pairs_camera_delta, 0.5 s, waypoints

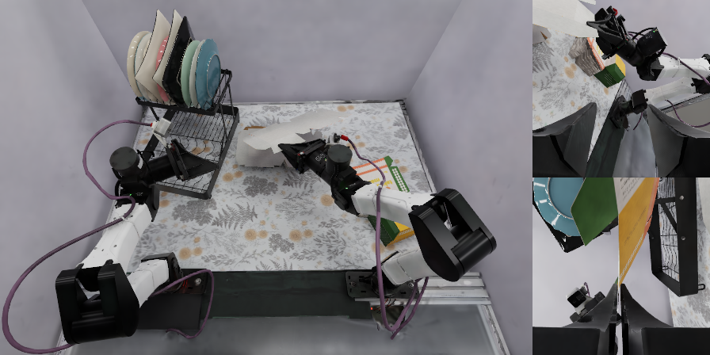R 52 -91 783, -60 -61 52, 2 63 77, 2. L -137 -34 689, 91 -37 16, 17 0 -98, 52. Camera 849, -2 -52 -86

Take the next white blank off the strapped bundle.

R: position x=+32 y=+55 z=-80 rotation rx=+5.6 ry=-18.5 rz=-21.3 grip=-2 | L: position x=+10 y=-1 z=+5 rotation rx=+0.3 ry=+1.7 rz=+2.9 grip=-1
